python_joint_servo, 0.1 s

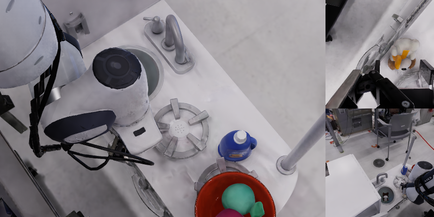R joints 9 78 -3 -96 22 173 37, 526 23 48, -1 0 -100, 77 63 -1, 64. Camera 418 -250 983, 20 29 -94, 82 -58 0
arm.servo_j([0.150, 1.361, -0.057, -1.681, 0.376, 3.027, 0.648])
arm.gripper.move(0.064)

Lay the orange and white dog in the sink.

arm.servo_j([0.144, 1.468, -0.055, -1.554, 0.371, 3.019, 0.656])
arm.gripper.move(0.065)
